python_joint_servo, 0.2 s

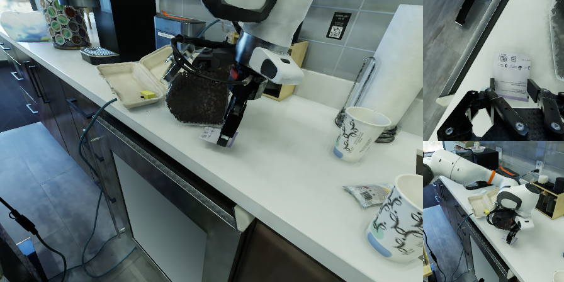R joints -41 47 0 -68 5 104 17, 542 -448 42, -11 19 -98, 86 50 0, 59. Camera 204 -677 303, 65 51 -57, 66 -75 8
arm.servo_j([-0.721, 0.827, 0.006, -1.180, 0.082, 1.814, 0.296])
arm.gripper.move(0.059)

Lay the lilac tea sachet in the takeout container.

arm.servo_j([-0.726, 0.777, 0.007, -1.217, 0.088, 1.800, 0.313])
arm.gripper.move(0.045)
